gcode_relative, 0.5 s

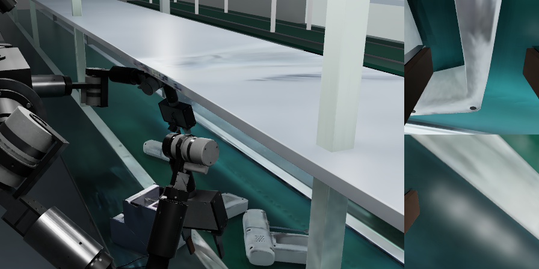R 406 -474 67, 27 0 -96, 60 -78 16, 74. L 666 290 60, 31 12 -94, -35 94 0, 49. Camera -33 -1428 730, 39 86 -33, 91 -41 0

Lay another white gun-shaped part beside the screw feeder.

T2 G91 G1 X0.0 Y0.4 Z19.4 A0.0 B0.0 C0.0 S49.4
